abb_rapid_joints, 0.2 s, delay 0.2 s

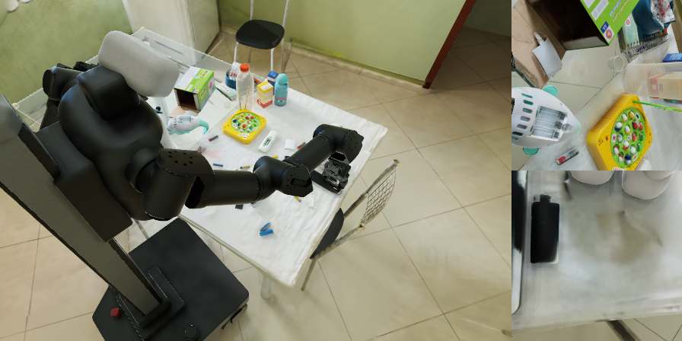R joints -61 -13 19 -37 0 73 28, 612 -305 36, 25 8 -96, 15 -99 -5, 42. L joints 33 8 61 -139 1 45 -78, 260 453 209, 74 -31 -60, -37 -93 2, 18. Camera -128 -625 1090, 42 44 -80, 73 -68 1
T_ROB_R: MoveAbsJ [-60.7,-12.5,19.4,-36.8,0.3,72.5,28.1], vmax, fine, tool0;
T_ROB_R: g_MoveTo 41.8;
T_ROB_L: MoveAbsJ [33.4,8.4,61.2,-138.9,0.8,45.3,-77.5], vmax, fine, tool0;
T_ROB_L: g_MoveTo 18.2;

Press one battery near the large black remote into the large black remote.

T_ROB_R: MoveAbsJ [-61.3,-13.1,20.9,-36.3,-2.7,72.1,26.7], vmax, fine, tool0;
T_ROB_R: g_MoveTo 0.0;
